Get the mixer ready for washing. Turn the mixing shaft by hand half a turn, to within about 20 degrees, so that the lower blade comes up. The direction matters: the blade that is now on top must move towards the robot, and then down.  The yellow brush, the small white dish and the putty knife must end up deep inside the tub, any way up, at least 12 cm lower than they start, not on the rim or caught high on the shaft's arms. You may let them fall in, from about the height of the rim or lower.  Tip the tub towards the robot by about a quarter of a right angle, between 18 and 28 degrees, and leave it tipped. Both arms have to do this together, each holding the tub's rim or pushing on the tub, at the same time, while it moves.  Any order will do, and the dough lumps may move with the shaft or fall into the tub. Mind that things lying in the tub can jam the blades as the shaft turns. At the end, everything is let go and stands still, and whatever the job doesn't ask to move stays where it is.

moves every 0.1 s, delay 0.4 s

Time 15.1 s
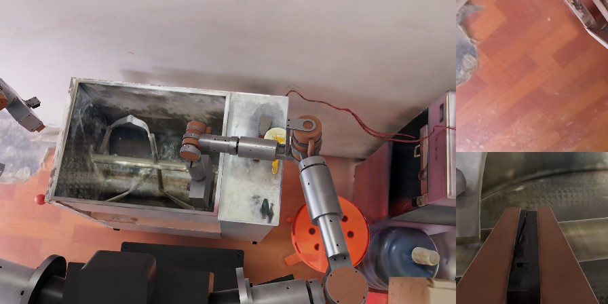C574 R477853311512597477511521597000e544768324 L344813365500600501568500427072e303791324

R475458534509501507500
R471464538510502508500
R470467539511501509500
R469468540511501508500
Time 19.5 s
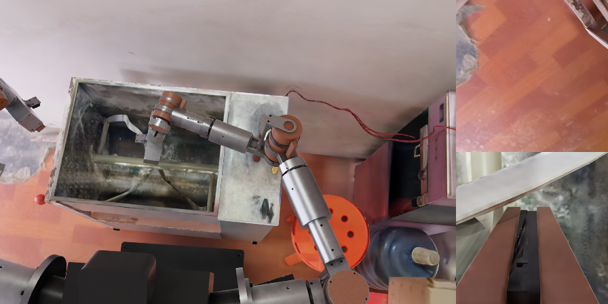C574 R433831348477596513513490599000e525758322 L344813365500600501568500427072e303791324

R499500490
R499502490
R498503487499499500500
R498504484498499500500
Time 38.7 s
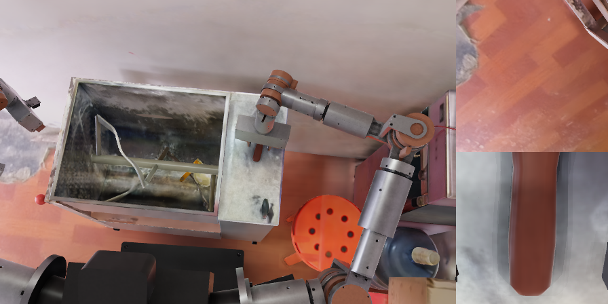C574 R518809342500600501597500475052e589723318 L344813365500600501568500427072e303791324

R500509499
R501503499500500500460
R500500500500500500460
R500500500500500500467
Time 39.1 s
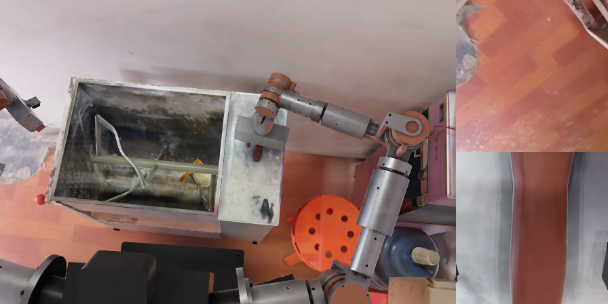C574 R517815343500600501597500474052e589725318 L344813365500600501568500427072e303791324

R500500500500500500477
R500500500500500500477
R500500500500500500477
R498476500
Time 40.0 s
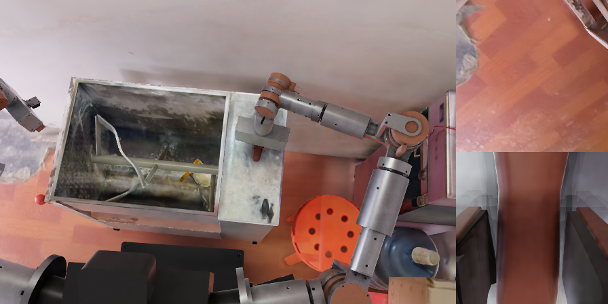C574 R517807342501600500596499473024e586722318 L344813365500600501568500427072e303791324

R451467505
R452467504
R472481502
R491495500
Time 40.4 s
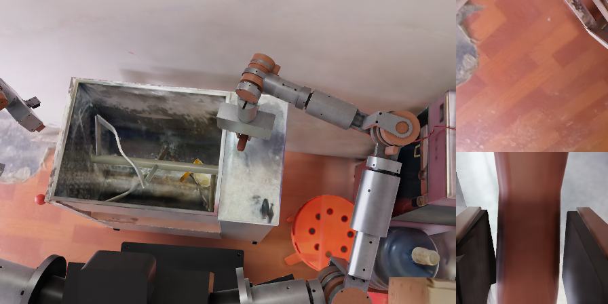C574 R501790345501600500597499474024e574714319 L344813365500600501568500427072e303791324

hold
hold
hold
R481529503500501499490e481515507
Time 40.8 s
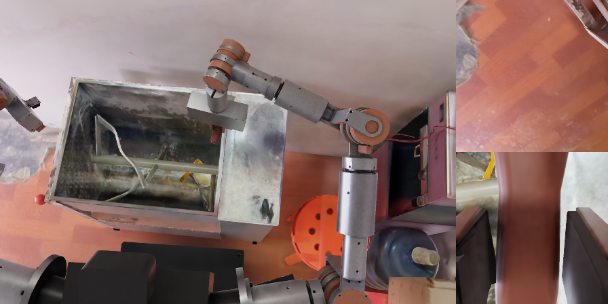C574 R488781346500600501596500474024e558713321 L344813365500600501568500427072e303791324

R446584501e448546515
R439596492e442554513
R468552489e470531505
R493512496
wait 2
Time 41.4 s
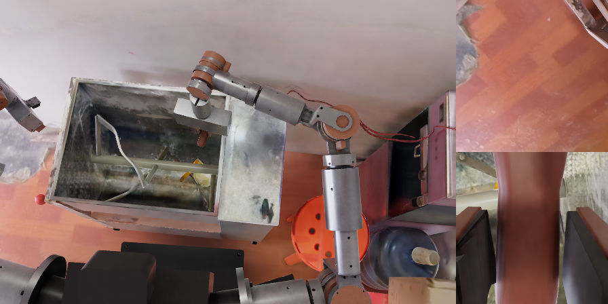C574 R472807346501600501596499474024e549721324 L344813365500600501568500427072e303791324

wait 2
R499500500500499501527
R500500500500499501527
R500500500500500500518
hold
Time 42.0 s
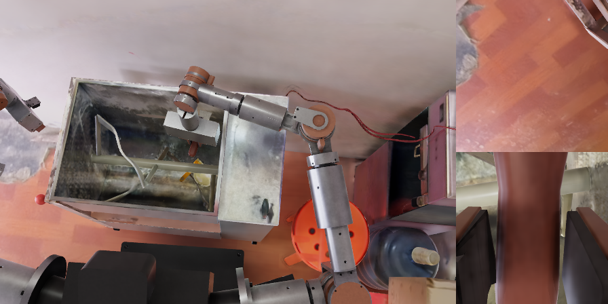C574 R470810345501600501597499474024e543727325 L344813365500600501568500427072e303791324

hold
hold
R505488503500498500500 L509483504500492500500
R510477507500497500500 L518466507500484500500
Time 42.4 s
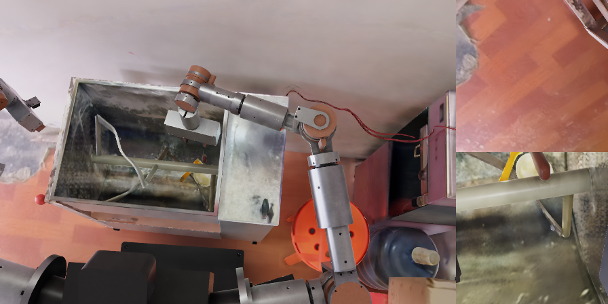C574 R470810346501600501596499473050e543727325 L344813365500600501568500427072e303791324

R516473512500496500500 L528464511500482500494e519468526
R521473514500496500500 L533468513500482499494e517464525
R523473515500497501500 L532470514500482500492
R523473515500496501500 L534471514500482500493
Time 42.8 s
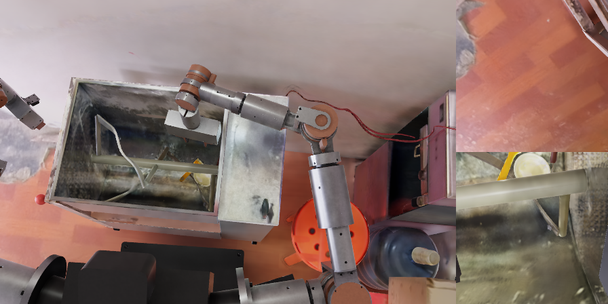C574 R472805346501600500597499476050e545725324 L347807366500600501577501436072e307787328

R523473516501496500500 L536472514500483500491e524466519
R522473515501497500500 L535472514500483500493e519460517
R522473515500497500500 L532471514500482501491
R523473516500496500500 L534471513500482500493
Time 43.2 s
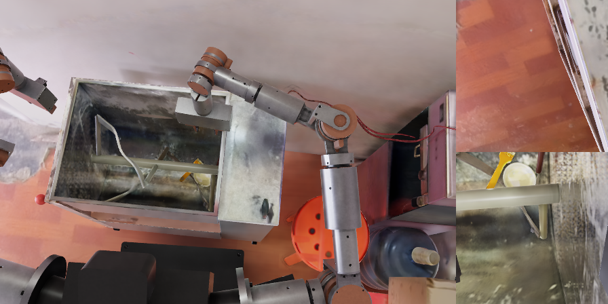C574 R482794352501600500599499483050e552719323 L361794371500600500592500460063e318775337

R513484509 L521483507500490500500e514478506
R503495502 L507495502e499489502
hold
hold
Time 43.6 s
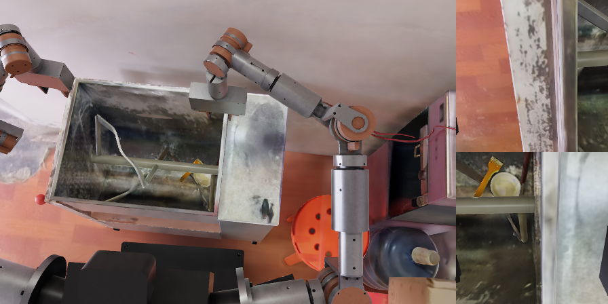C574 R491783359501600500599499489050e557715322 L375783377500600499599500487053e327763343

hold
R500506500 L500505500
R500512500 L501511500
R499514500 L501514499
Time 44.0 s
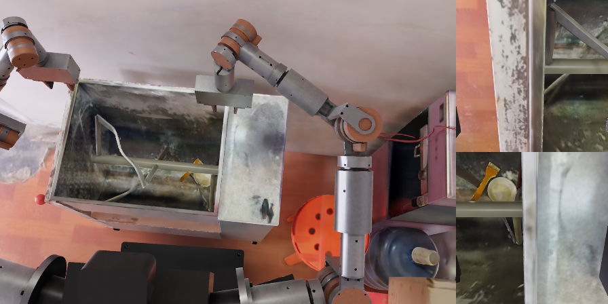C574 R492781360501600501599499489050e559714322 L377781378500600500599500489052e330760344

R499514500 L501513499e488500498
R500515500 L501513500e486498498
R500514500 L499513500
R500514500 L500512500
R500515500 L500513500
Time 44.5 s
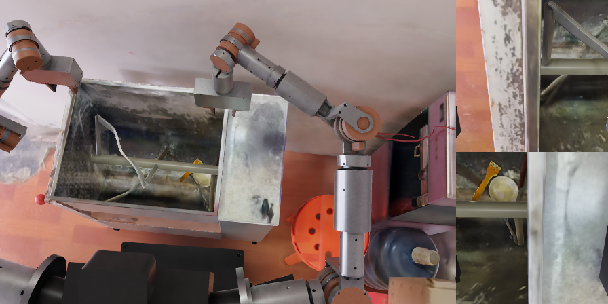C574 R491786359500600501599500489050e559716322 L378787378500600499599500489052e329762344

R500515500 L500513500
R499514500 L501513499
R499514500 L501513499e493504498
R500514499 L500513500e493503498
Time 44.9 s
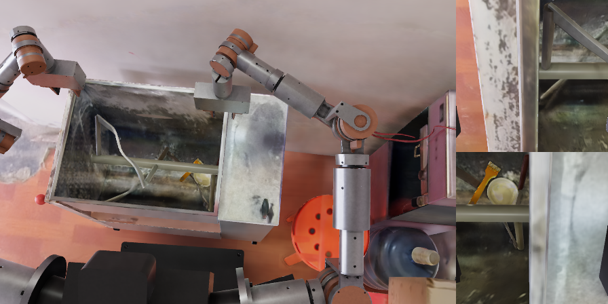C574 R491792360500600501599500489050e559719323 L378792377500600499599500489052e326763343

R500514499 L499512500
R500515500 L500513500
R500515500 L500513500
R500514500 L499513500
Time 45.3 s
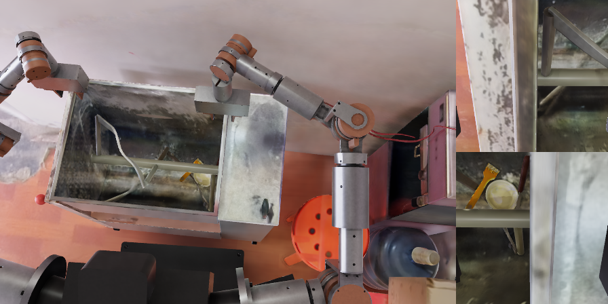C574 R491798360500600501599500489050e559722324 L378797378500600500599500489052e324765342

R500514500 L499513500
R501514500 L500513499
R500509499500500500460 L500508499500500500460
R500503499500500500460 L500503500500500500460
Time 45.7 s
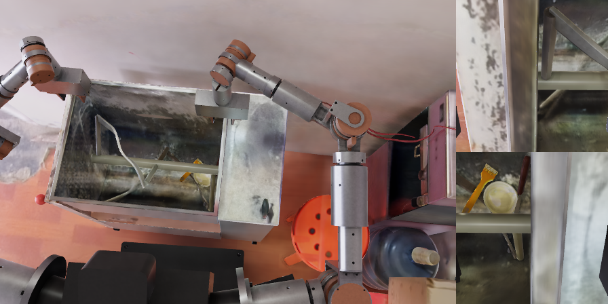C574 R491804360500600501599500489050e559725325 L378802377500600499599500489052e323768342

R500500500500500500476 L500500500500500500474
R500500500500500500492 L500500500500500500490
hold
hold
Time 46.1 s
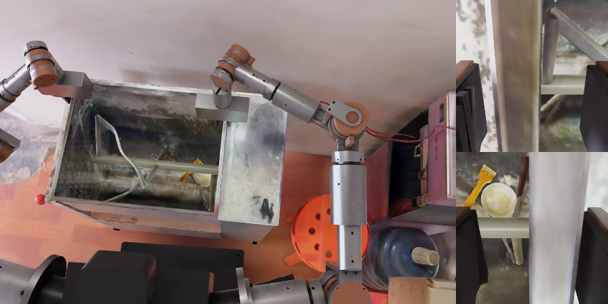C574 R491808360500600501599500489014e559727325 L378806377500600499599500489017e323770341

hold
hold
R499498495 L499497494
R499496490 L499495489
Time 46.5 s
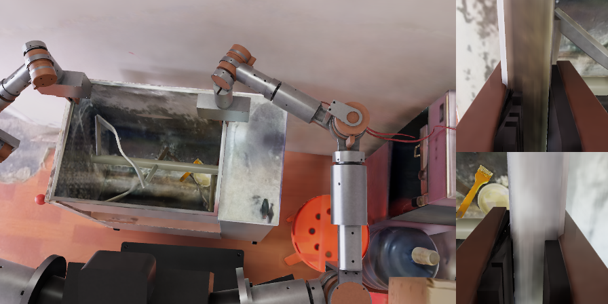C574 R492808360501600501599499489008e560727325 L378806377500600499599500489008e322770341

R499495488501501500500 L499494488
R499495488 L499494487
R499495487501500500500 L499494487
R499496487 L499495487
R499496487501500500500 L499496487
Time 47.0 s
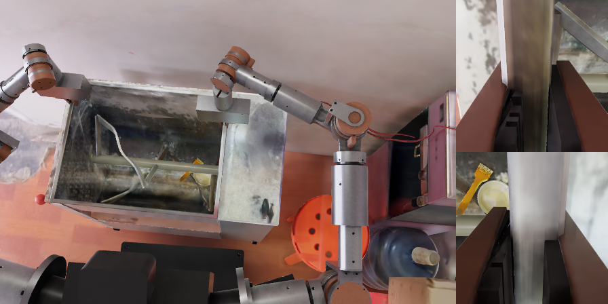C574 R492807357501600502599499489008e561725325 L377804374499600500599501489008e321770341

R498496487502501500500 L499495487e490493499
R499498492 L499497492e490491500
R499498492 L498498492
R499497489 L498497488
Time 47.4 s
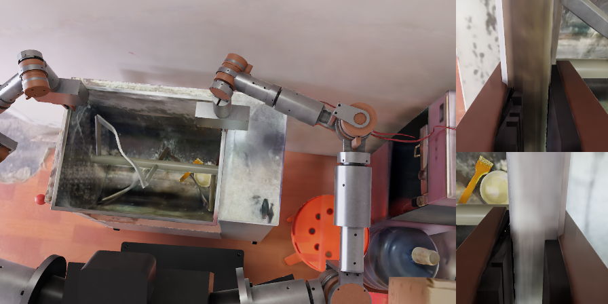C574 R491805352501600504599499489008e562723324 L377802369499600500599501489008e320770340

R499497487501500500500 L498496486
R498497486 L499496486
R499498492 L500498492e492492500
R499499492501500500500 L499498492e490490500
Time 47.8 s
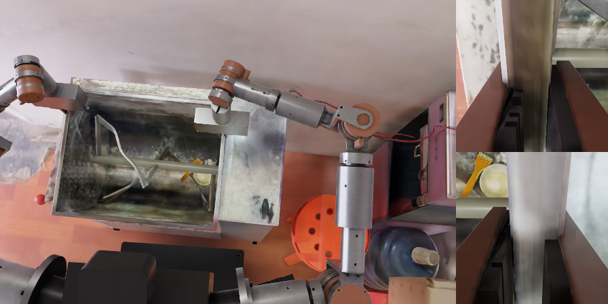C574 R491804348501600505599499489008e563721324 L376800365499600500599501489008e317769340

R499498489 L497498488
R499498487501501499500 L498498486
R498498486 L499497486
R499499492 L499498492
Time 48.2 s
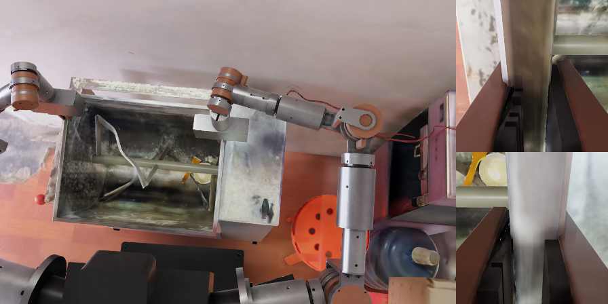C574 R490803344501600507599500489008e564720323 L376799360500600500599500489008e315768340

R499499492501500500500 L499499492e492493499
R498499488 L499499488e491491499
R498499486 L498498486
R499499486501501500500 L498498486
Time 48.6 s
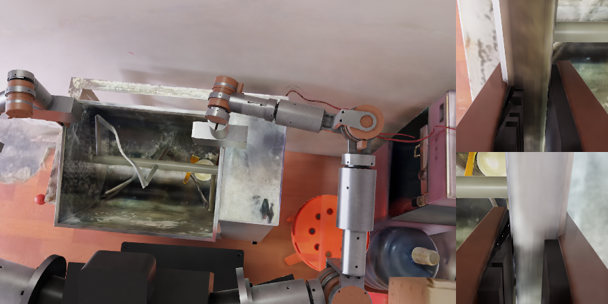C574 R490803339502600508599499489008e563718323 L375798355499600500599501489008e313766339

R499499492 L499499491
R499500498500500500538 L500500497500500500538
R500500500500500500538 L500500500500500500538
R500500500500500500520 L499500500500500500521
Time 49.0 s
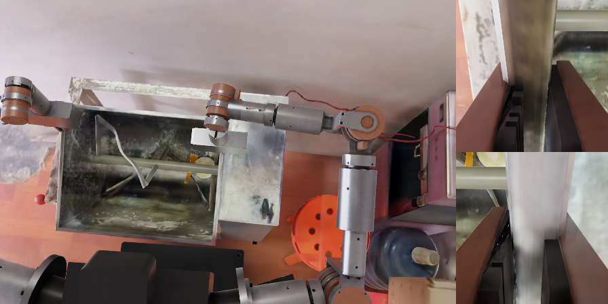C574 R489802334502600510599499489008e563717322 L375797350499600500599501489008e311765339

hold
hold
hold
R501480502 L501480503
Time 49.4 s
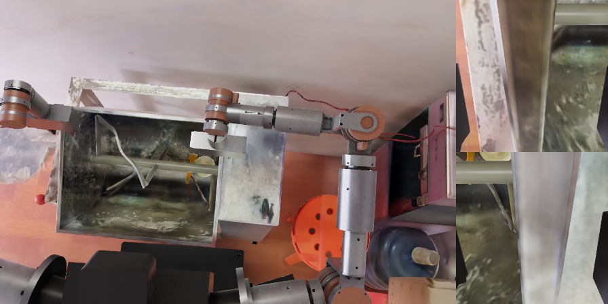C574 R489802333502600509599499488046e563716322 L375797349499600500599501489046e311764339

R501460505 L501460505
R499451507 L501451507
R499452506 L501452507
R499472504 L501472504
R499492502 L501491501
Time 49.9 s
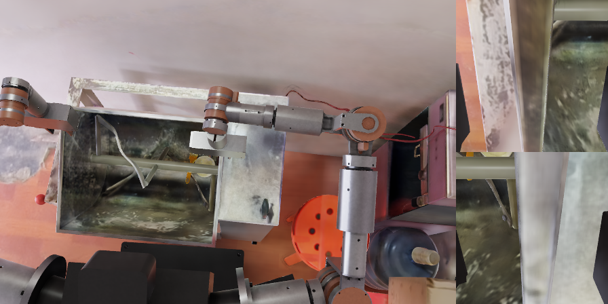C574 R489795333502600509599499489046e563713321 L375790350499600500599501489046e312760340

hold
hold
hold
hold
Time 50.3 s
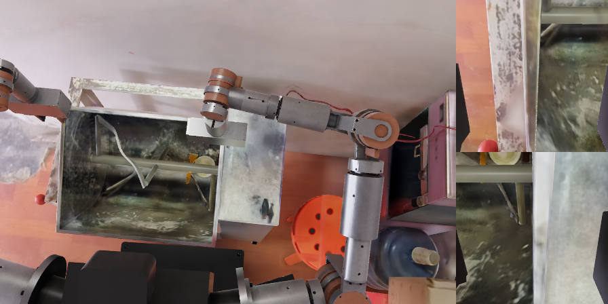C574 R488782335501600510599500489046e563707318 L375777352500600500599500489046e315751342

hold
hold
hold
hold
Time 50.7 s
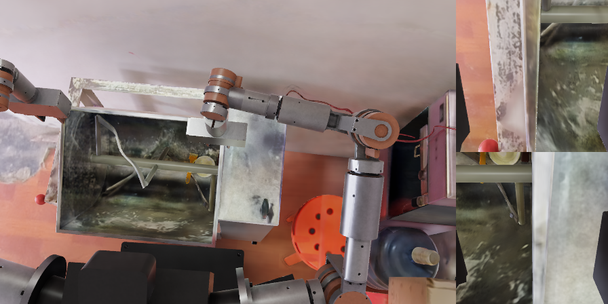C574 R488782335501600510599500489046e563707318 L375777352500600500599500489046e315751342

hold
hold
hold
hold
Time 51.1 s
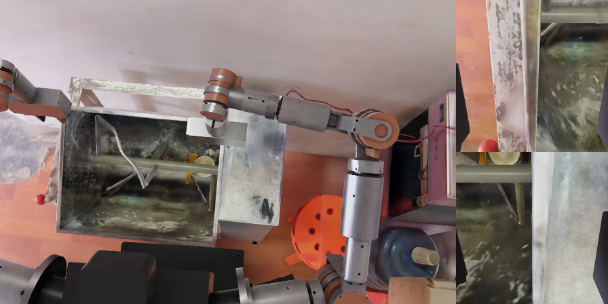C574 R488782335501600509599500489046e563707318 L375777352500600500599500489046e315751342

hold
hold
hold
hold
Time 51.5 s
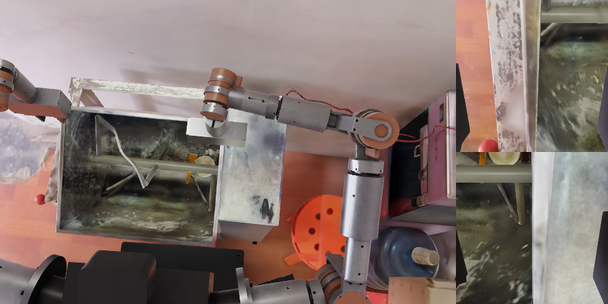C574 R488782335501600509599500489046e563707318 L375777352500600500599500489046e315751342

done
